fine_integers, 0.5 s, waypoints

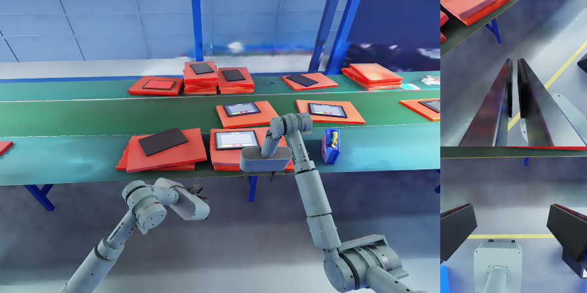R 651 -144 208, 30 1 -95, 3 -100 0, 88. L 540 56 205, 46 -41 -79, -66 -75 0, 5. Base. Camera 117 0 807, 77 0 -64, 0 -100 -1
65059,-14370,20777,-31033,-426,-4732,8752,53994,5636,20505,25868,-9844,8984,503,0,0,0

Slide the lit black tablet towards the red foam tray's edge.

65024,-14268,20800,-30990,-324,-4885,8752,54063,5705,20422,25942,-9724,9051,383,2405,180,19
